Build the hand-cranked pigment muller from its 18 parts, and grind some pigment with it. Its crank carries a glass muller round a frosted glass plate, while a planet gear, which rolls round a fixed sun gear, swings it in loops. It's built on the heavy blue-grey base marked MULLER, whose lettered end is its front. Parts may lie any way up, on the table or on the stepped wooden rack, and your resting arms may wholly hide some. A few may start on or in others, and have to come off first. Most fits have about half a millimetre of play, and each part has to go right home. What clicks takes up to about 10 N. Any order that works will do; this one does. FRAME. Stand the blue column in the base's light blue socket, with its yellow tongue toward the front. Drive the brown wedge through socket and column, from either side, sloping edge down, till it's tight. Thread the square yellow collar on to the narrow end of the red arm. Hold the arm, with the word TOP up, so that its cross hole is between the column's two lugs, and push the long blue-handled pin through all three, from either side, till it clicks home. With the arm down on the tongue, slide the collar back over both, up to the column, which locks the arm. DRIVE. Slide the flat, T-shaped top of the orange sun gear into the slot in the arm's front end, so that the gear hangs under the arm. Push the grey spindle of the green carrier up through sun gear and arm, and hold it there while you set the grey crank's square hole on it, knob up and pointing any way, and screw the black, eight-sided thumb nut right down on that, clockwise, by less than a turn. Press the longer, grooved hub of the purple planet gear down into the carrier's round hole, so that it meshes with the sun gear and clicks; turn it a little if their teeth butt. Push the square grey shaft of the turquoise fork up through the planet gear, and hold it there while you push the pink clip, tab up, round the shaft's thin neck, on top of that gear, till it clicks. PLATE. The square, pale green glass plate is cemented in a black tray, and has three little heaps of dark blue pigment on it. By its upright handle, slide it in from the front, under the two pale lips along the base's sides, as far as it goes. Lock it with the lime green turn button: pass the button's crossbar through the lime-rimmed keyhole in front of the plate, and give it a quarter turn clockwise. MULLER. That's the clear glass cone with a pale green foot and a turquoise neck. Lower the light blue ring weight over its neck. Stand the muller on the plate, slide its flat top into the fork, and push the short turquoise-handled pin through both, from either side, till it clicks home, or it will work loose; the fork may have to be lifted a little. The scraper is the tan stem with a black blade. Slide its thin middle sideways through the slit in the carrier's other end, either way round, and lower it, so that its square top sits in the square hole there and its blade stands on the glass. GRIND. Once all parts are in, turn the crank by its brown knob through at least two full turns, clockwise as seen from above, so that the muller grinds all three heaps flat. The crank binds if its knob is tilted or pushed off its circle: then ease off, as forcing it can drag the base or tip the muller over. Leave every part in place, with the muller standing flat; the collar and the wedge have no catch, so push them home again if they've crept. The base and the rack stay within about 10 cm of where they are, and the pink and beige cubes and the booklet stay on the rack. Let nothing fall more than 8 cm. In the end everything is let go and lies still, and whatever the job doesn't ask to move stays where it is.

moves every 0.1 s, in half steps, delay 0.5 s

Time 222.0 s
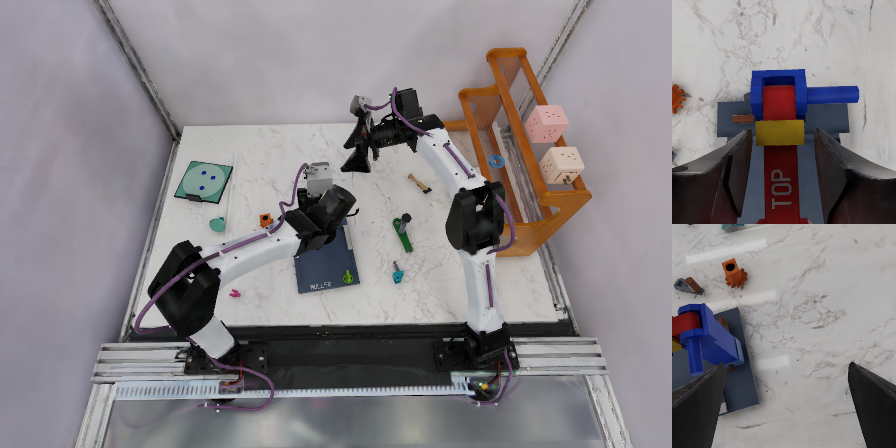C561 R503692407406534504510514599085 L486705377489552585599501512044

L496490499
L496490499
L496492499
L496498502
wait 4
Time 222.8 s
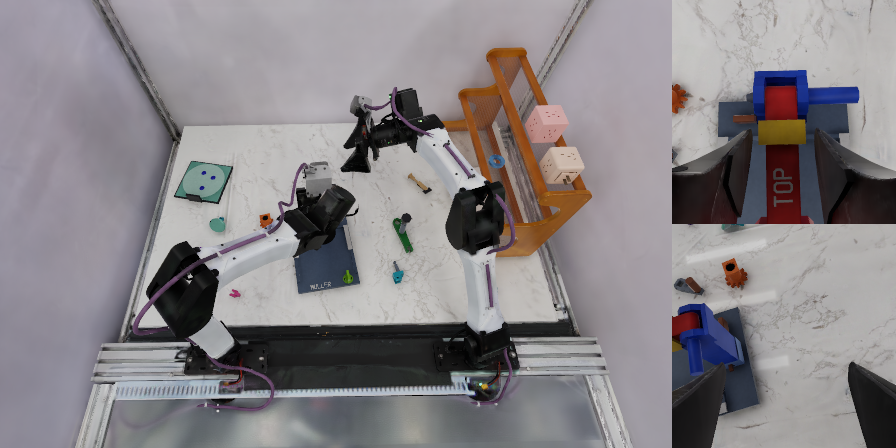C561 R503692407406534504510514599085 L486704377489551585599500513044

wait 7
L502488494
L502474490
L488454479499500502510
L476436471498498499510
L450436463499498497507
L431446459499496497500
L423466461
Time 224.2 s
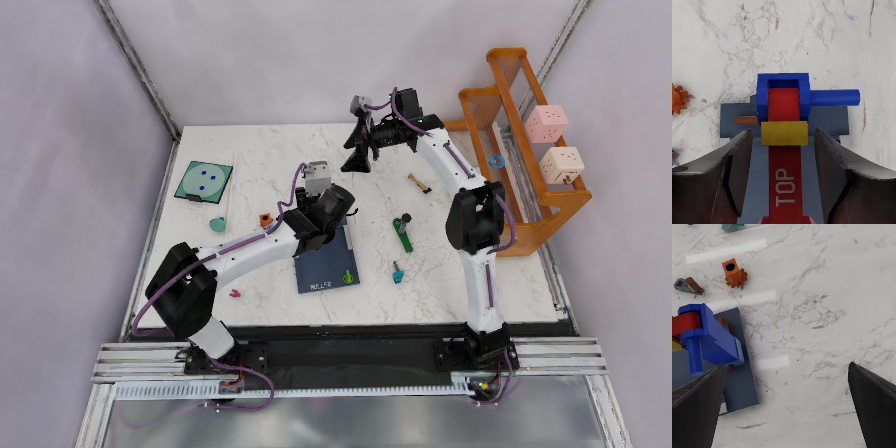C561 R503692407406534504510514599085 L485704376488551585599501513044

L416514473495496504500
L416552491493498510500
L423570502495500511500
L438568515500504507500
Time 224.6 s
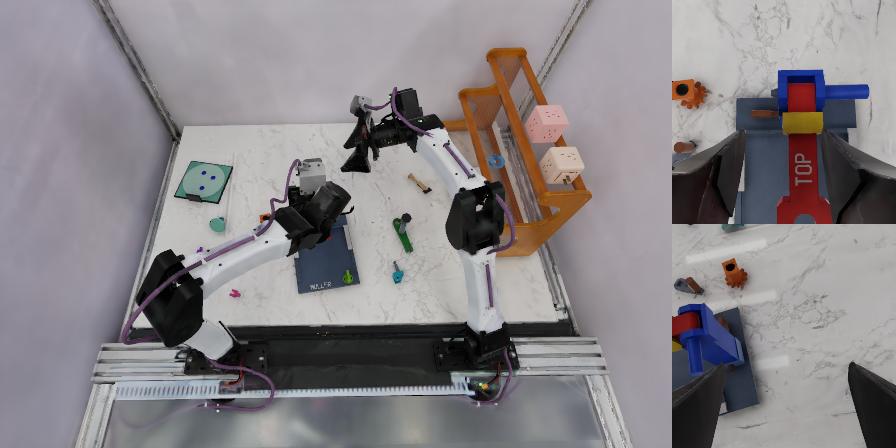C561 R503692407406534504510514599085 L481695373488550586599499514053

L451558525506508502500
L458550532511510498500
L460550536512510496500
L467550538512510496500
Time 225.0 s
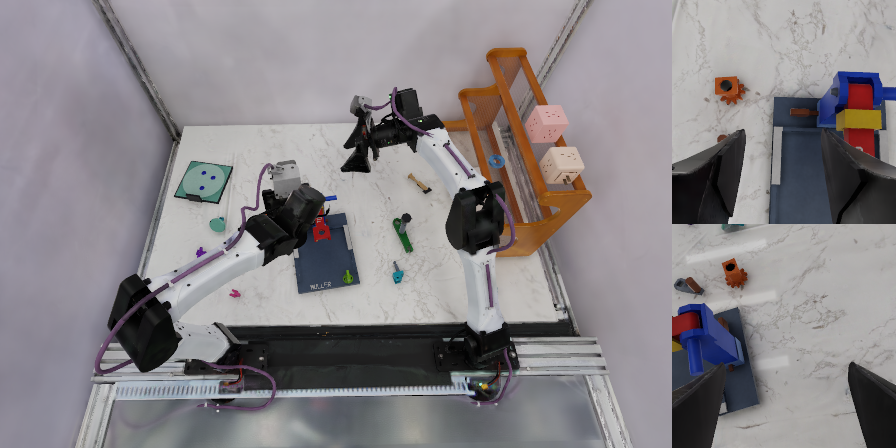C561 R503692407406534504510514599085 L465698370481551584598503520053

L474542538512510494500
L491528530511510495500
L502532526507508493500
L510534521503506492500
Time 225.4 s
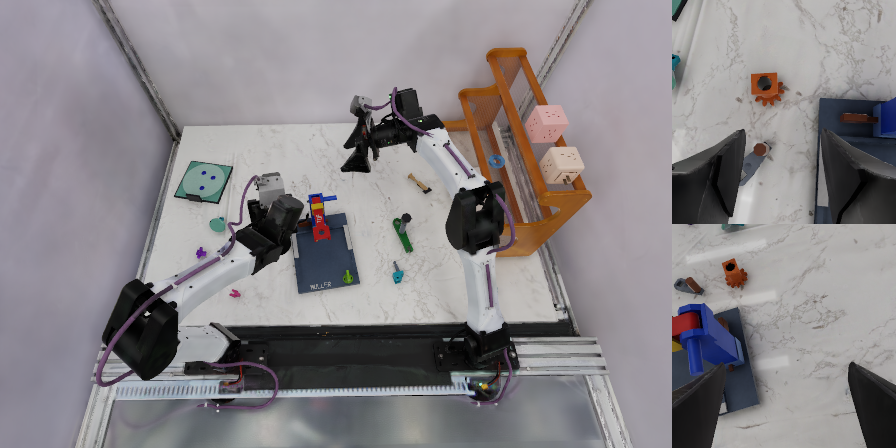C561 R503692407406534504510514599085 L454710372477550583597507523053

L507540517500504493500
L504540512497504493500
L504534508500504493500
L505524506500504493500
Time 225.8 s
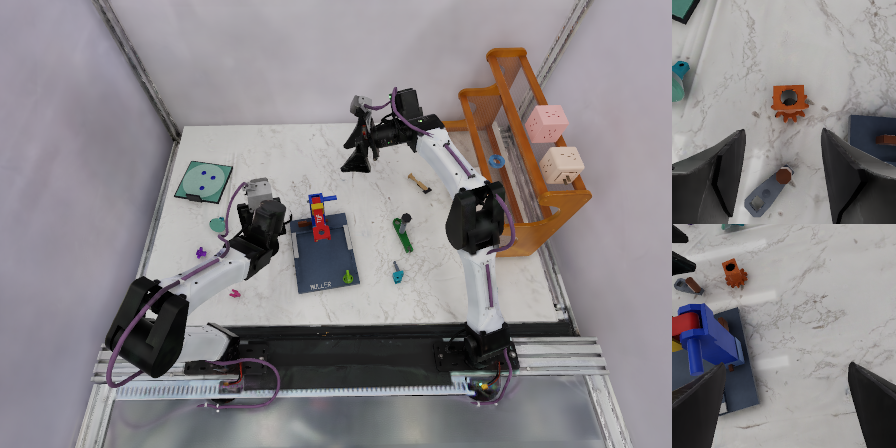C561 R503692407406534504510514599085 L448716375476547585597505524053

L508522506500504493500
L509524504498504492500
L509528504497502491500
L508532503496502492500
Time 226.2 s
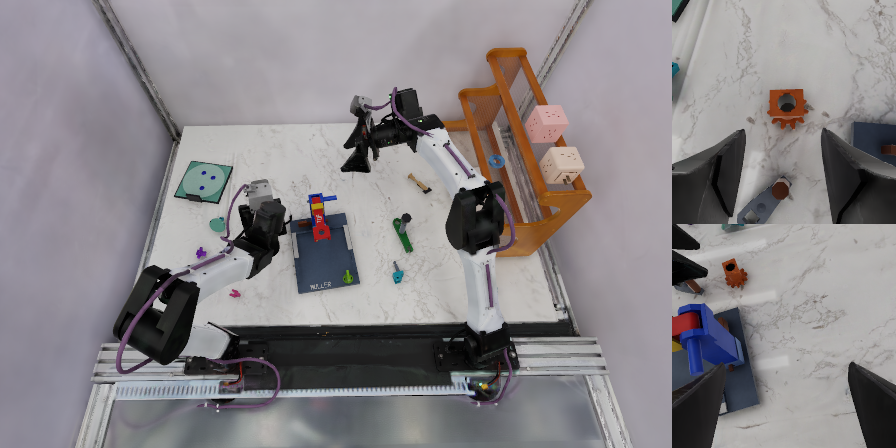C561 R503692407406534504510514599085 L447721377476548585597505525053

L509530501496502492500
L509522501497502493500
L507516500498502492500
L507514500500504493500
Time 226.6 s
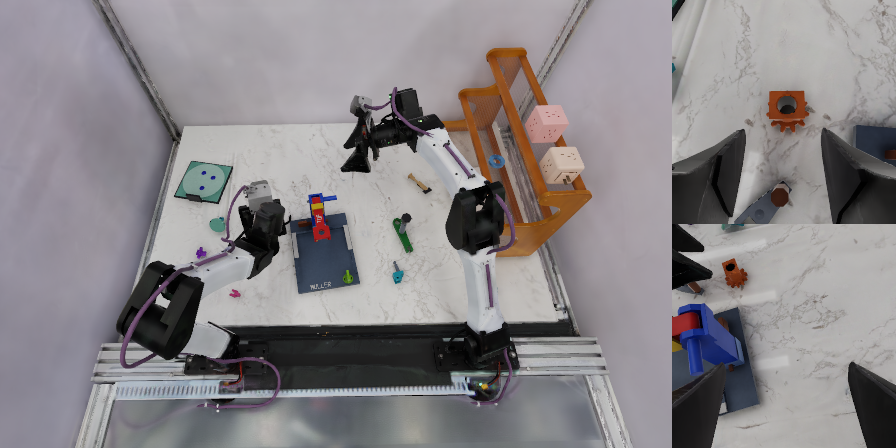C561 R503692407406534504510514599085 L447722378476548585597504525053

L507512500499504494500
L508514498499504494500
L508514498499504494500
L507512497498504496500
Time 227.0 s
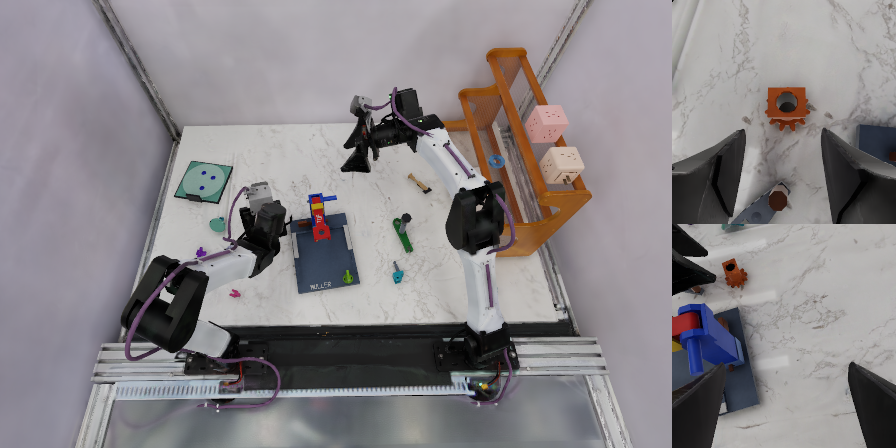C561 R503692407406534504510514599085 L447725378476549584596503526053

L506508499
L503502502
hold
hold
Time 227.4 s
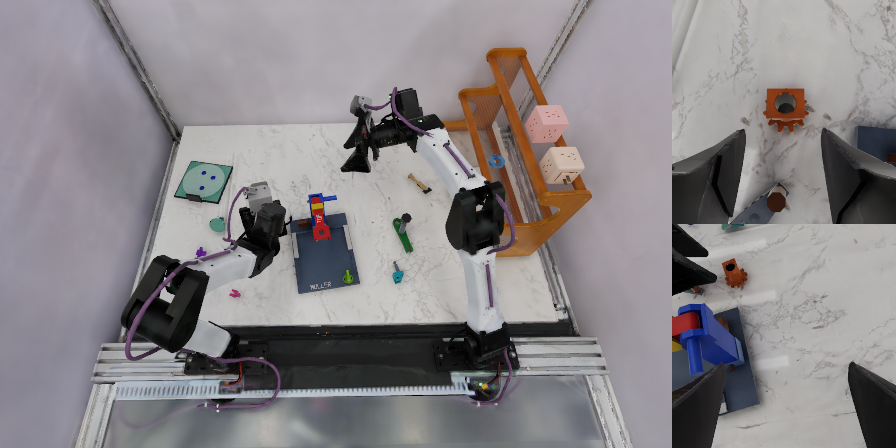C561 R503692407406534504510514599085 L448725378476549584597502526053

hold
hold
L497504508
L493508517
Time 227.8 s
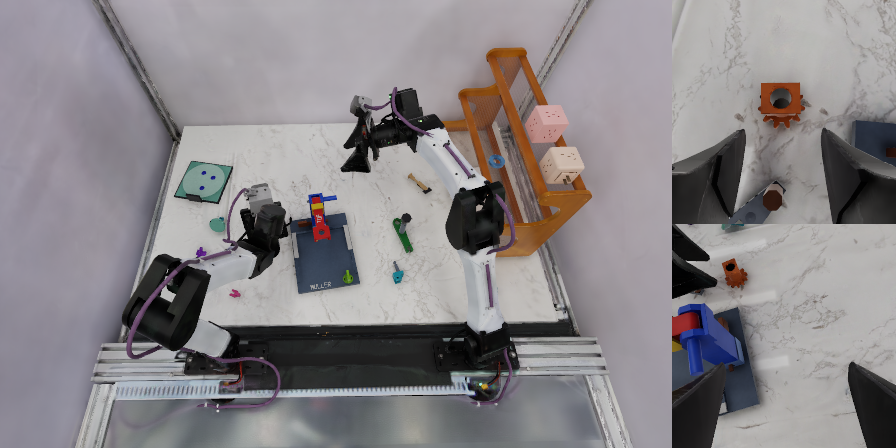C561 R503692407406534504510514599085 L448726378478550584597501525053

L493512524
L493508527
L499500529
L503492531506504499500
L504486529506504499500
L506484531507504500500
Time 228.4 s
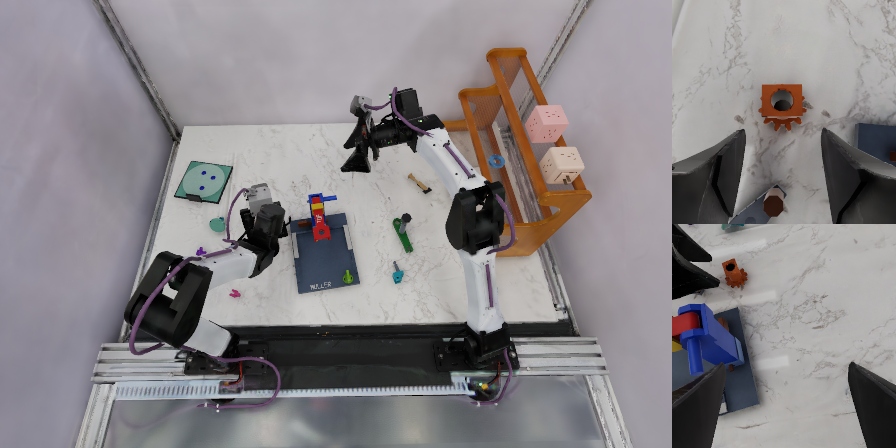C561 R503692407406534504510514599085 L447729379477551583597501526053

L506484533507504500500
L505486535507504500500
L506484531507502500500
L505480525507502500500
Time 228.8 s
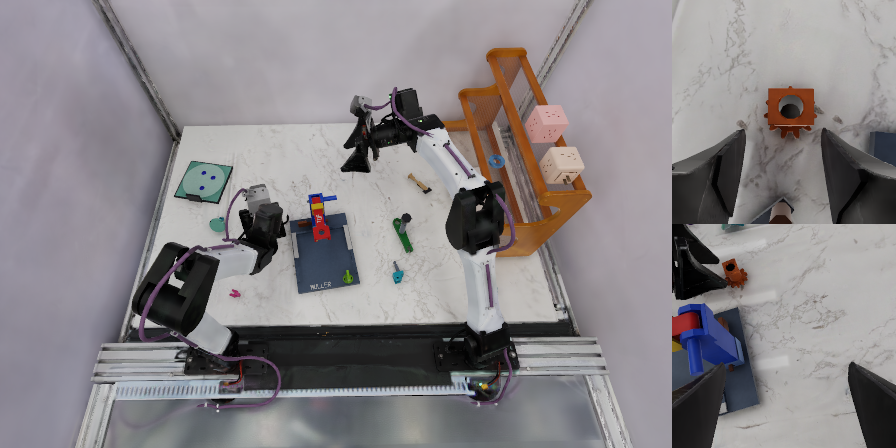C561 R503692407406534504510514599085 L445732381477553582596501526053

L508476520507504500500
L508476520506504502500
L507478517506502502500
L507478517506502502500
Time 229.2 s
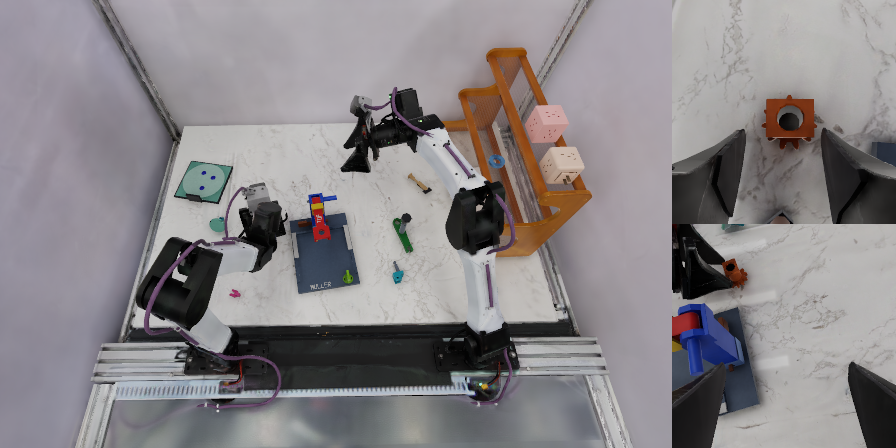C561 R503692407406534504510514599085 L445733383477552582596500526053

L505482513
L503490507
L501496503
hold
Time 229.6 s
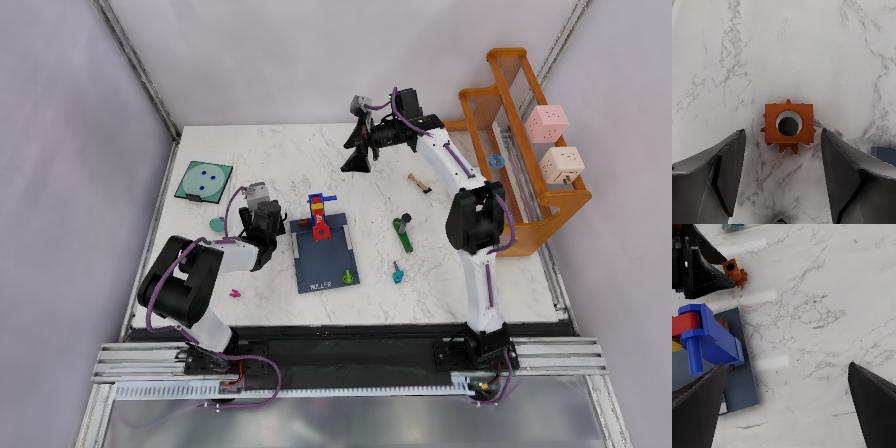C561 R503692407406534504510514599085 L445733384478552583597500526053

hold
L500498500500500500460
L500498500500500500460
L500498500500500500460
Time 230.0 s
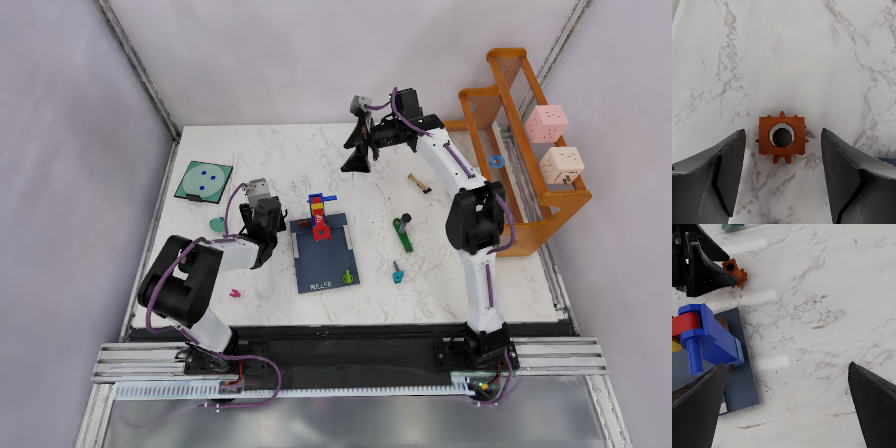C561 R503692407406534504510514599085 L446731385478550584597500525053

L500498500500500500470
L500498500500500500470
L498500499500500500470
hold
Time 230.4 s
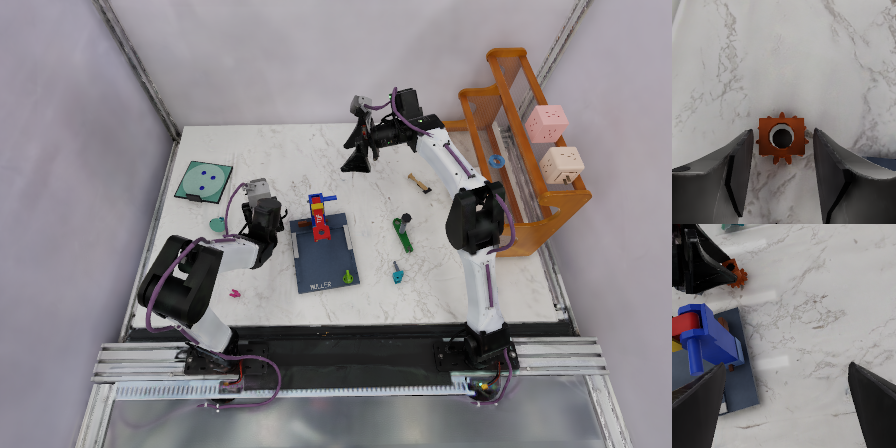C561 R503692407406534504510514599085 L446731385478550584597500525030

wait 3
R502502497500500500476 L500484500
R506502492503500499476 L500470500
R513504482504500501483 L506448499500504500490
R518510474 L510430500501508498490
R522514472508500503500 L521420498499518497490
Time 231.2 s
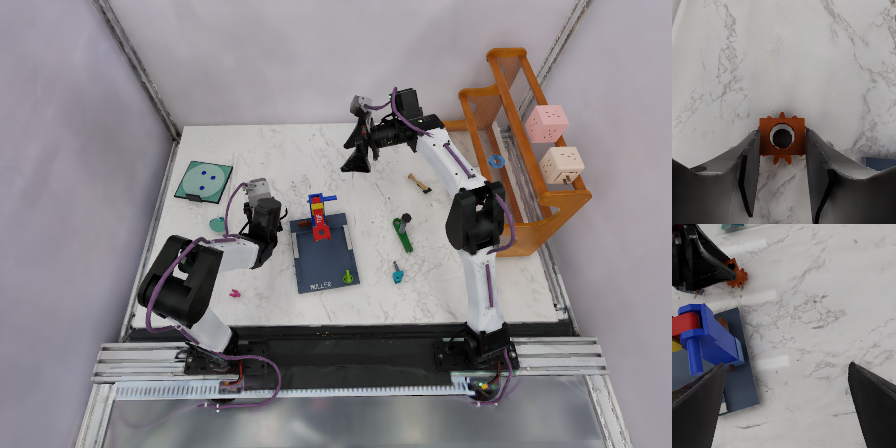C561 R503692407406534504510514599085 L446731385479550584597500525030

R527514475511500505500 L528420495497526498490
R525516481511500505500 L530436492494528498490
R528514478513498506500 L534438490493530500490
R527514475515498506500 L535440488491532499490
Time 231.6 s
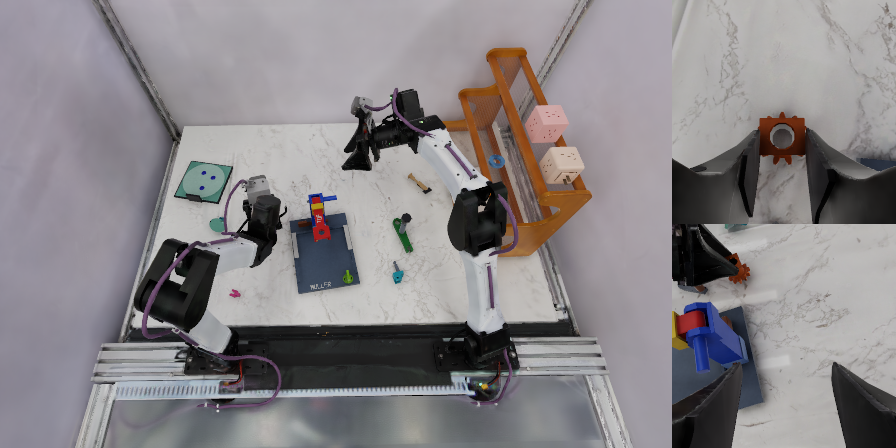C561 R504692404406534504510515598062 L446724386479548585597499524030

R530518464515496506500 L538432490491534499490
R523514474513496506500 L530450489494528498490
R527514468514496507500 L534448487494532498490
R537520457516496509500 L537452482494536501490
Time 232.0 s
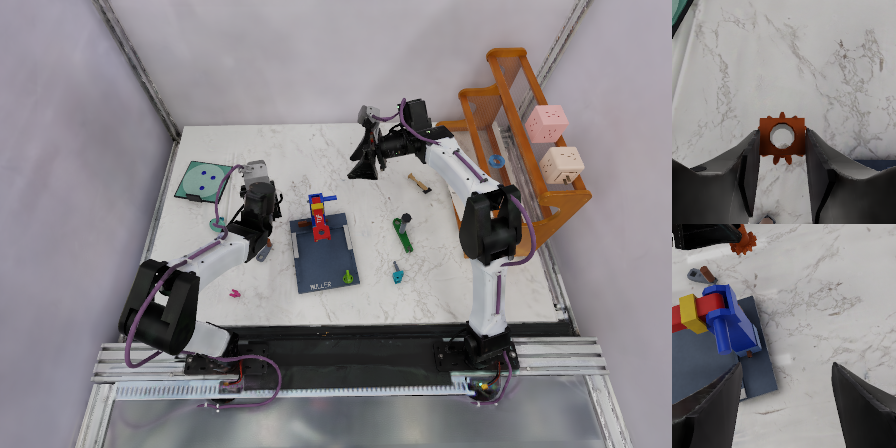C561 R508693399406533506511513599062 L450710388489545588599497514030

R541528448514498507500 L541448482494538501490
R546524444519498508500 L547448481499538502490
R546520444520496509500 L549458475499540502490
R549526437520496509500 L551470472501540503490
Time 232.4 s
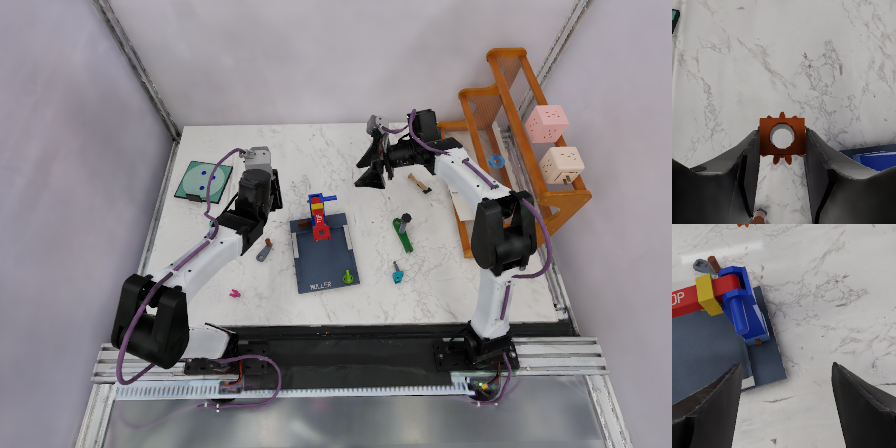C561 R512693394405531507510509599062 L455699388502545589600495501030

R536522455516496509500 L540482477499532502490
R536526452517496507500 L546484476501534503490
R538526446517494507500 L553482473503536502490
R548536431516496509500 L562480467505540503490
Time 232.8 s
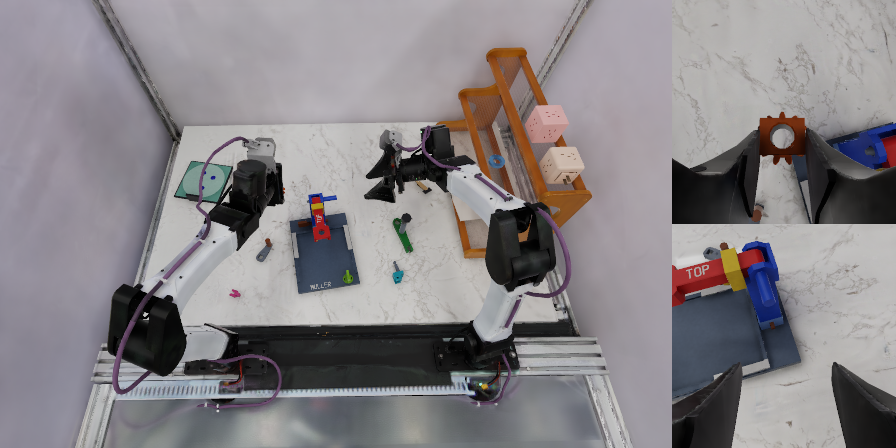C561 R519696383405528509511504599062 L460691387515545588599496485030

R539530444513496506500 L552480470506534502490
R536528445514496507500 L552484470506534502490
R532530440514494507500 L553490469506536502490
R541540424513494509500 L558494465507538505490
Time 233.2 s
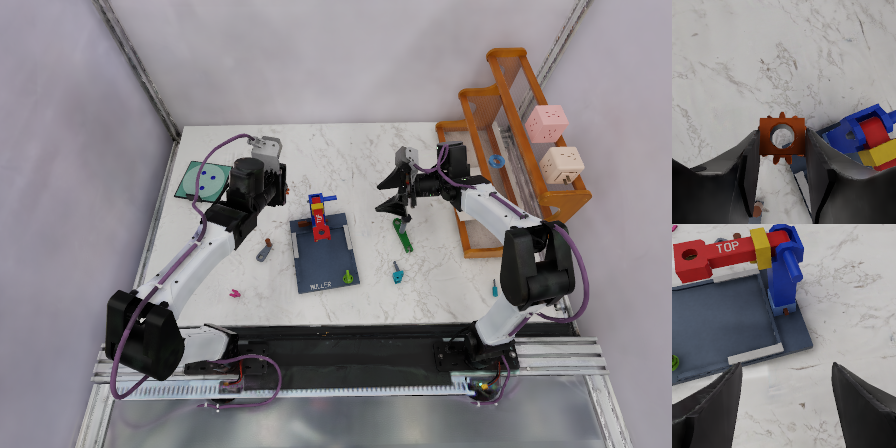C561 R526698375404525511511497599062 L464689385525546585596498473030

R533534438510494507500 L551496469506534502490
R511534435510494507500 L553500466508536503490
R491542425508494506500 L554502464508538503490
R482554410505494506500 L560506459507540505490
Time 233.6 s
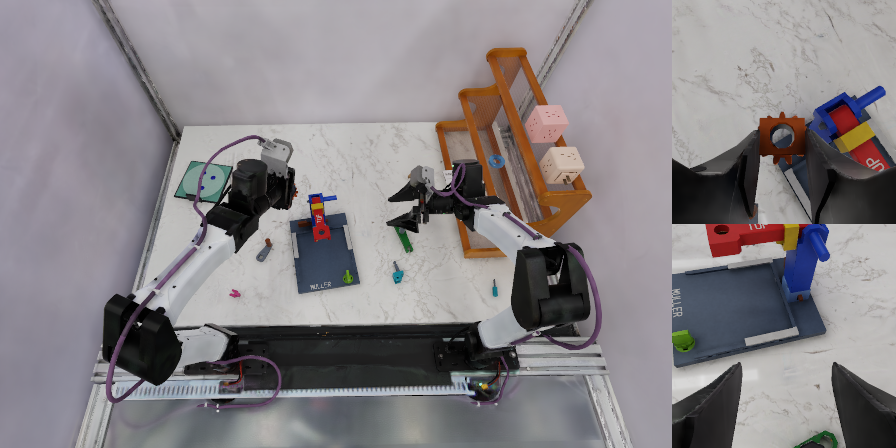C561 R532699366403521513511491599062 L470687382536544582591501460030

R462546418505494506500 L569508453508548506490
R446536434507496507500 L574510449510552507490
R452530460 L561510457508544506490
R463526479 L566512454508546506490
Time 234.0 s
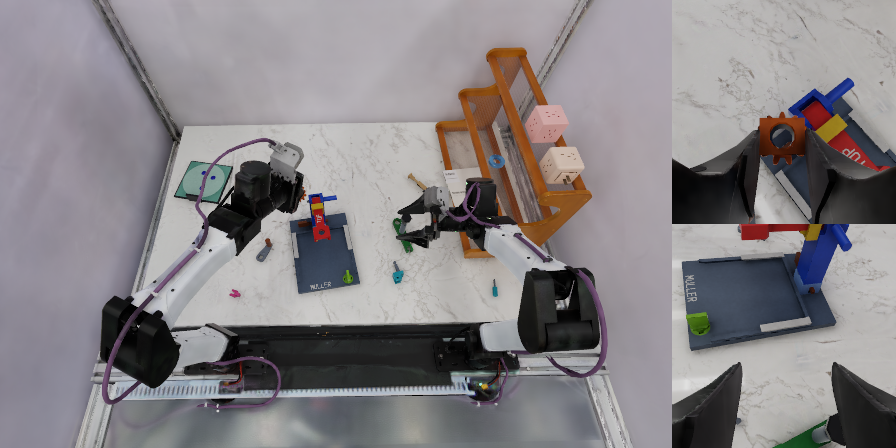C561 R536702356403518514511483598062 L476685379546542578585505447030

R470518494500510500500 L571512450510550507490
R478520497498508499500 L579516443510558507490
R490524498496508499500 L584520439510562507490
R500524507494510498500 L578526440507564507490
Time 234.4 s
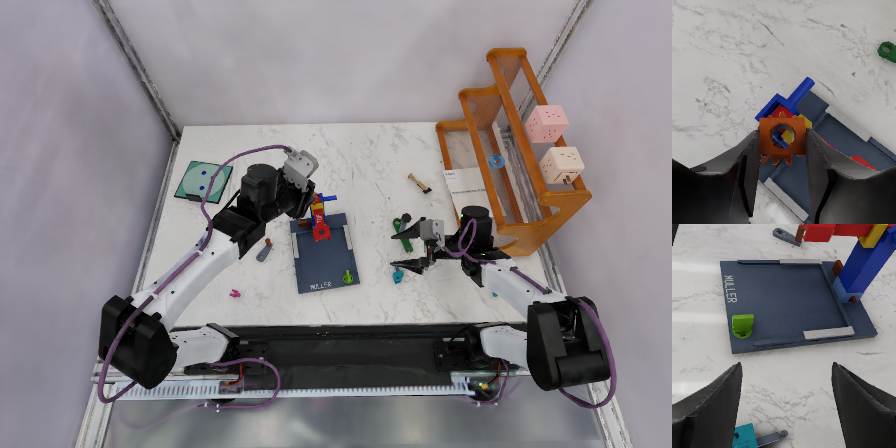C561 R530708341401514508505479598062 L485685374559541570573511432030

R502528504492508497500 L577532439507564507490
R503530502491508496500 L572534438505566506490
R503532499488506496500 L570534434507566505490
R501530498488504496500 L566536434505568503490
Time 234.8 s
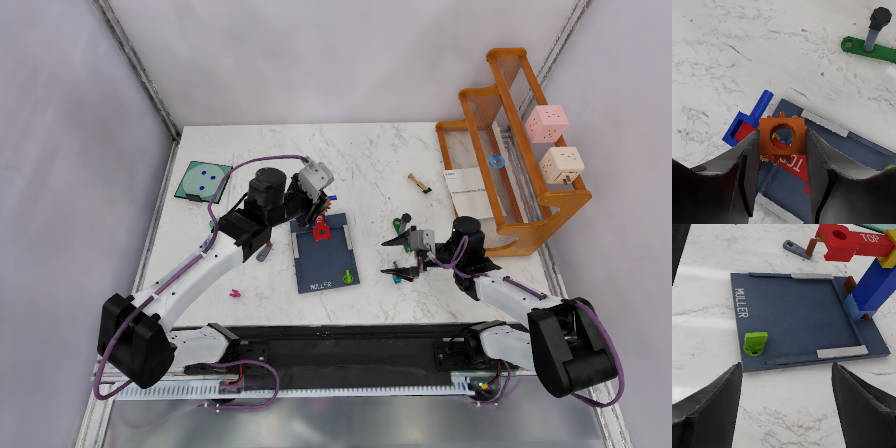C561 R526706340401512509506475597062 L494684368571539558556517419030

R500522500492502497500 L561538430503568502490
R500510500 L556540429502568501490
L551542426500568500490
L539530440498554499490
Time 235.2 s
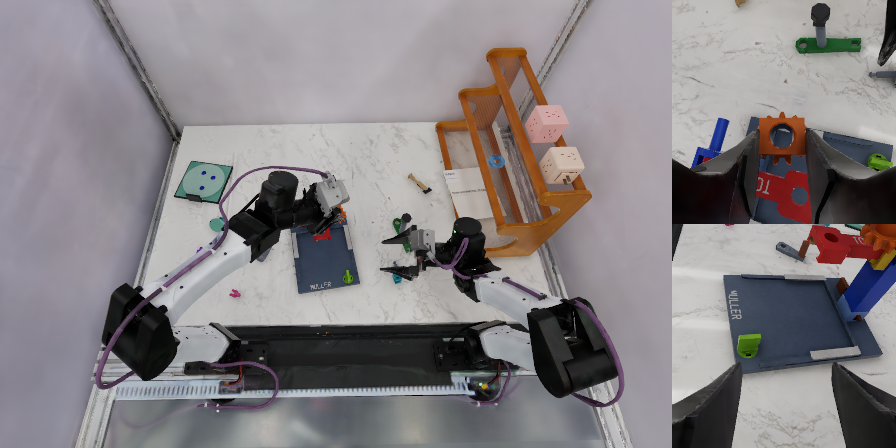C561 R526707341401512512508475597062 L503689361582542538532523408030

L534528441497550498490
L528526442494546498490
L528526442494546498490
L523522450491538499490
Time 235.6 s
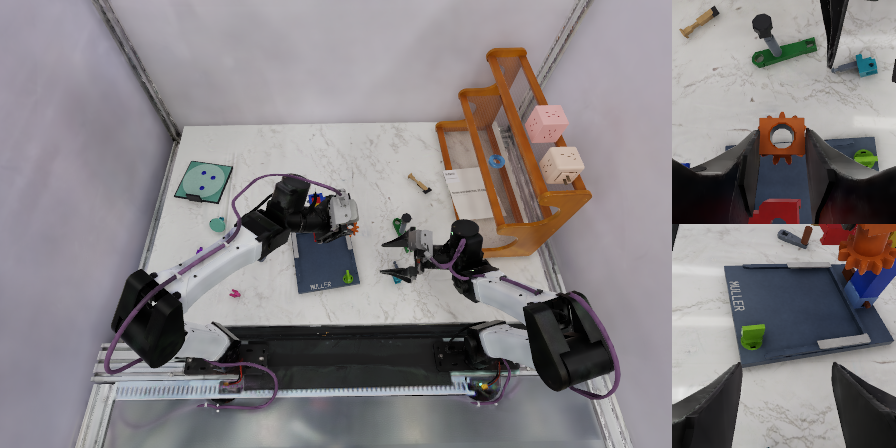C561 R526710341402514512509479597062 L510695355589543516505526404030

L519522452491534499490
L516518455491530499490
L516518455491530499490
L516520455490530500490
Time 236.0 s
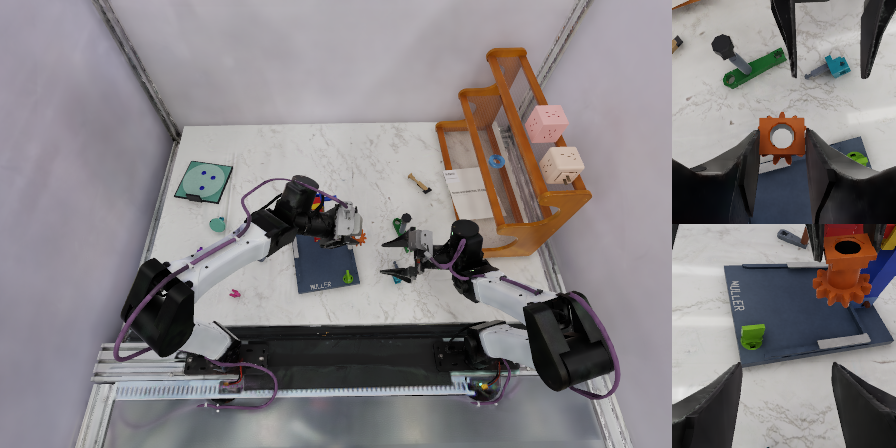C561 R526710341402514512509479597062 L514698350590543501487528405030

L512518458490526500490
L512518458487524501490
L511518456487524501490
L511516459487524501490
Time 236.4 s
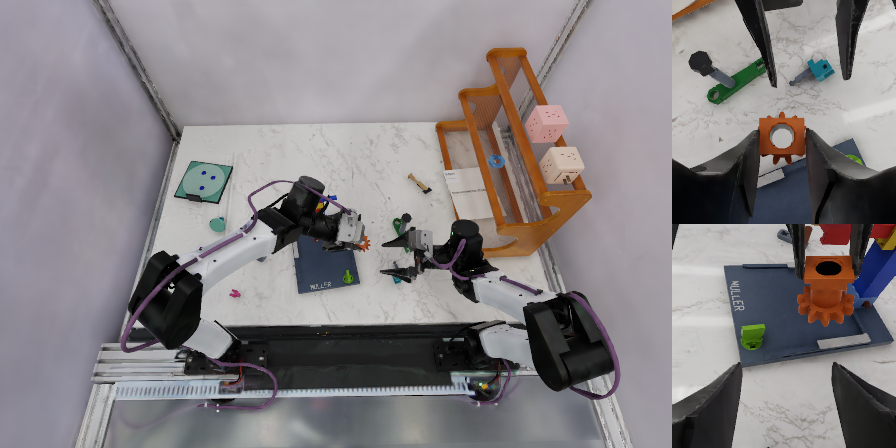C561 R526710341402514512509479597062 L516700348590544492478529407030

L509512462488520499490
L505510465487516498490
L504506466487514498490
L504508466486512500490
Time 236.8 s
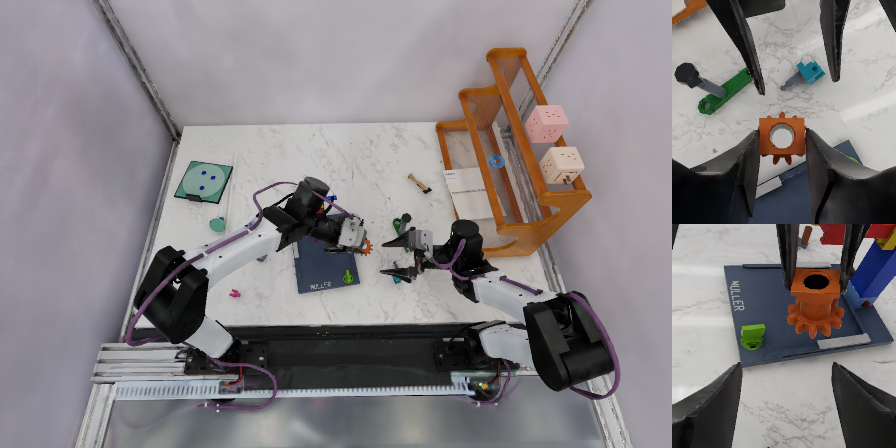C561 R526710341402514512509479597062 L517702346588545486471529409030

L504508466486512500490
L505508472487510501490
L502504480490506500490
L501502491494502498490
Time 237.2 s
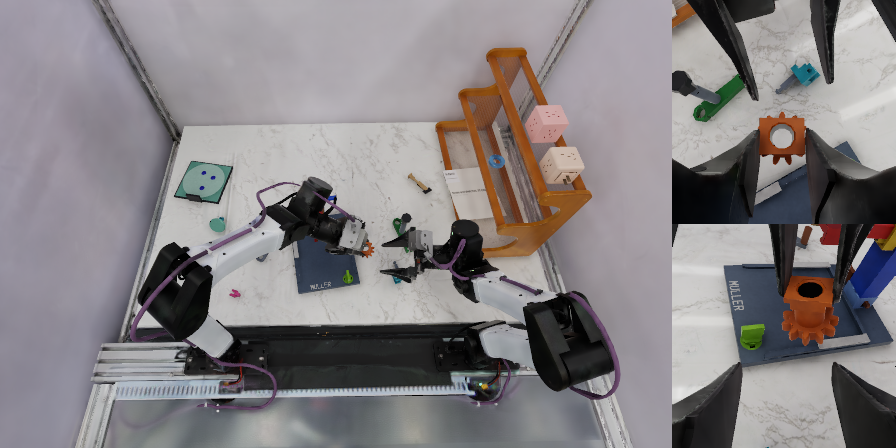C561 R526710341402514512509478597062 L518703345588545483467530410030

hold
hold
hold
hold
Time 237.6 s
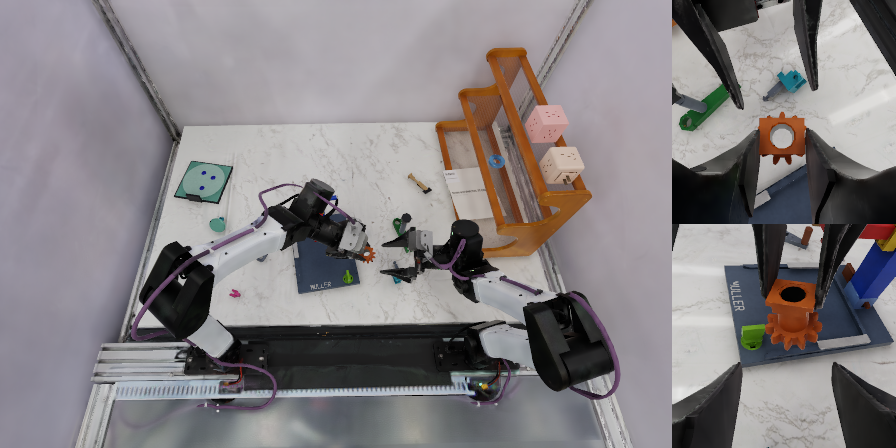C561 R526710341402513512509478597062 L518704341587544476463525410030

hold
hold
hold
L497504501
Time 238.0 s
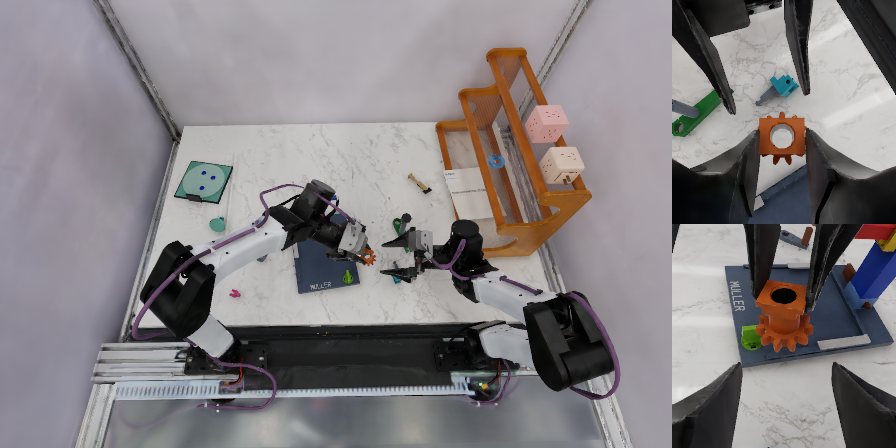C561 R526710341402513512509478597062 L518704341587543475462524410030

L496504499
L496504499
L496504499
R489498502 L496504499
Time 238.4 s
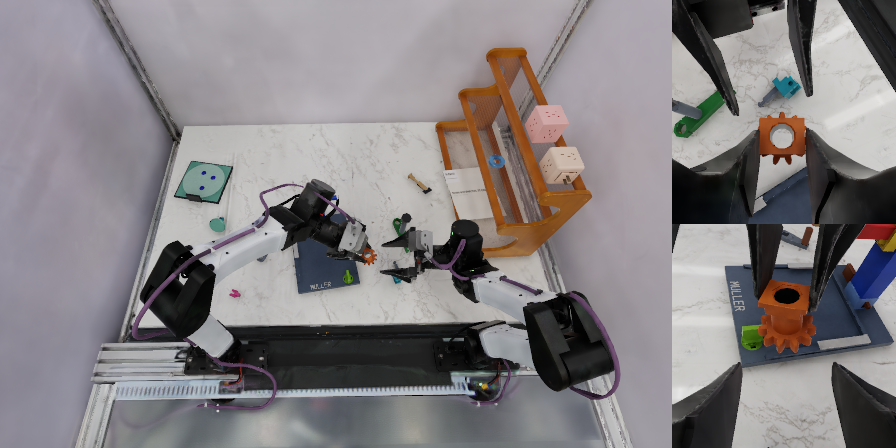C561 R526710341402513512509478597062 L519703341587542476463525410030

R479498502 L496502499
R471498507
R473496515500506500500
R477492523502510501500
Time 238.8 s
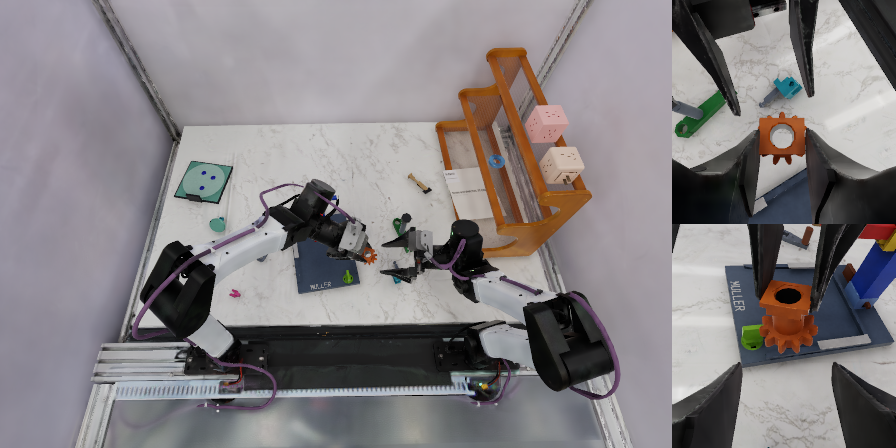C561 R526710341402514512509479597062 L519703341587542476463524410030

R479486527503510502500
R483484527503510502500
R483484527503510502500
R482482529505510503500
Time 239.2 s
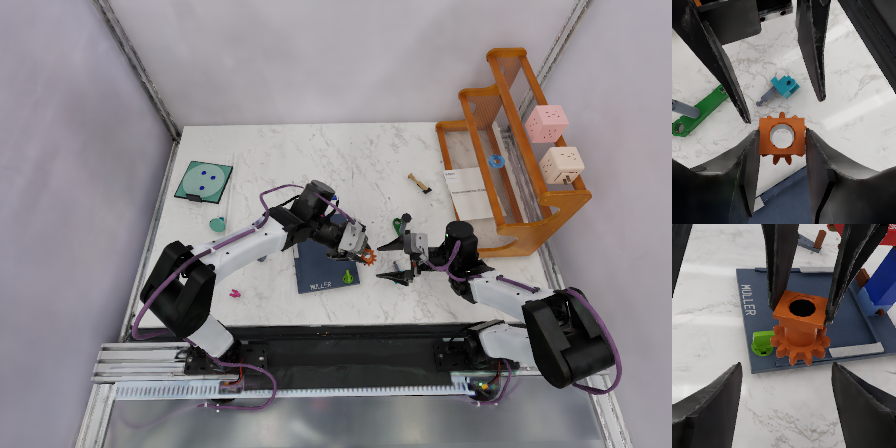C561 R522712338401515508505480598062 L519704341587542475463524410030

R479480530507508505500
R484478530507508505500
R488476528507508505500
R492472529507508505500
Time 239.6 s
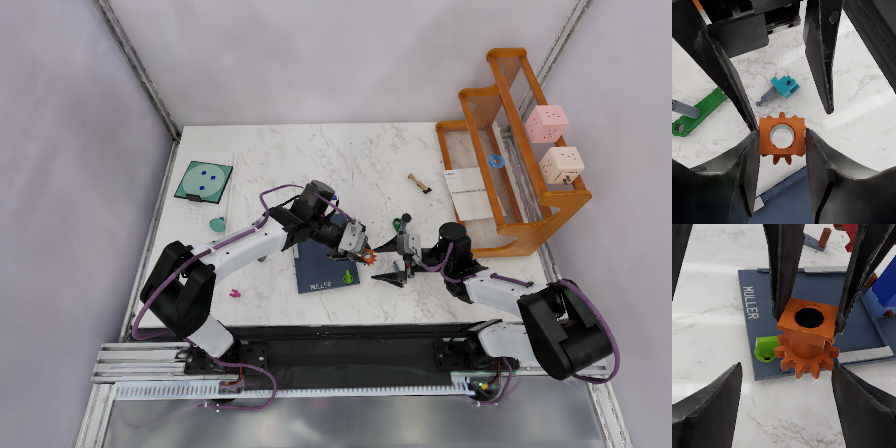C561 R520713338402516508505481598062 L519704341587542475463524410030

R493472527507508505500
R493472527507508505500
R493472527507508505500
R493474524507506505500
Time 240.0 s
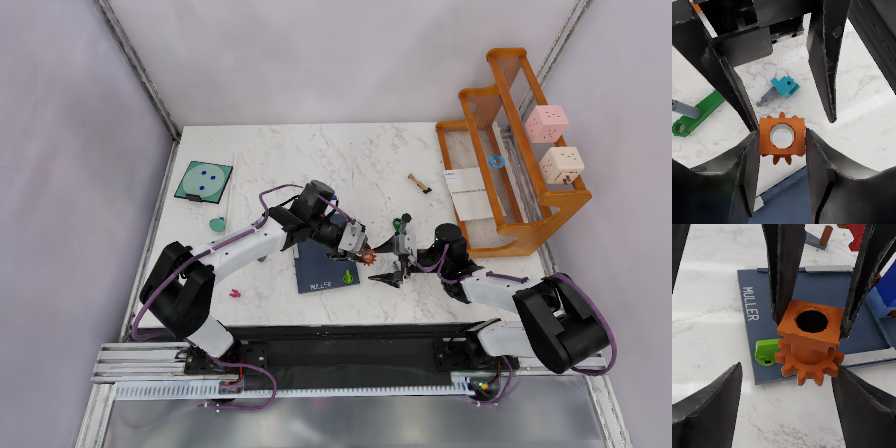C561 R518714338402516509506482598062 L519704341587542476463524410030

R496482517505504503500
R497492508
hold
hold
